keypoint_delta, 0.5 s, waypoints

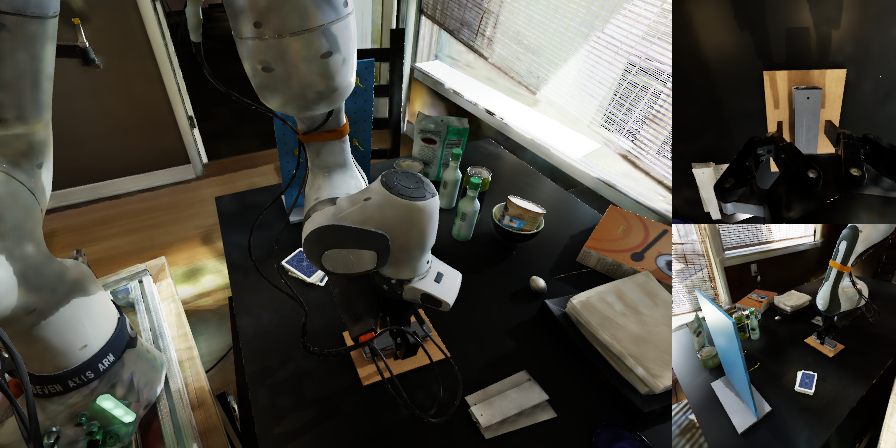R 86 598 373, 1 100 0, -31 0 95, 62. Camera 626, -2 65 76, 100 2 0

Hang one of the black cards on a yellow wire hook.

R492482499499500495495501504
